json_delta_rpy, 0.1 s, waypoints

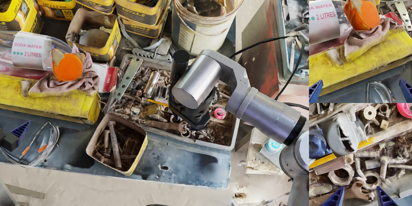R 406 -44 53, 0 0 -100, -54 -84 0, 44. L 344 406 174, 75 -33 -58, -41 -91 -1, 103. Camera 130 13 949, 34 4 -94, 12 -99 0

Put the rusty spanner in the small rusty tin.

{"right": {"position": {"x": 0.1, "y": 0.9, "z": -10.3}, "rotation": {"roll": 0.2, "pitch": -0.6, "yaw": -0.4}}}
